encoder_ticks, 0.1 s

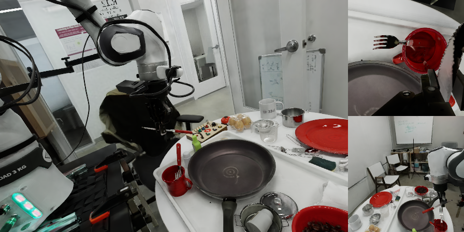R joints 6 6 -1 -154 5 149 -12, 359 38 270, -19 3 -98, -21 98 7, 16. Camera 244 -473 498, 30 89 -35, 87 -40 -28
2120,2117,2032,295,2106,3747,1914,16

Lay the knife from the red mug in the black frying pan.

2062,2200,2057,317,2151,3903,1699,0
